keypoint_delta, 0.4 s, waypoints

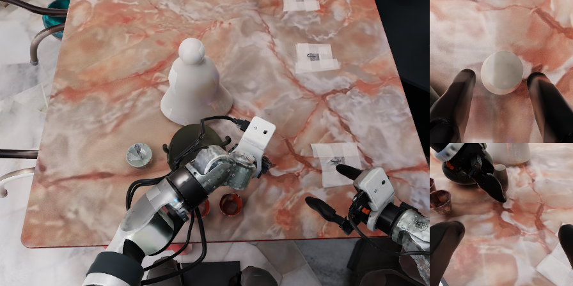R 209 603 188, -63 43 65, 72 1 69, 75. L 86 686 278, 27 84 46, 87 0 -50, 47. Camera 1059, 0 91 41, 100 0 0

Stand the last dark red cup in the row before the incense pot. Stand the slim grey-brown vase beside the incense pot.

R500500500497500497503500503 L502495501506497503498497507
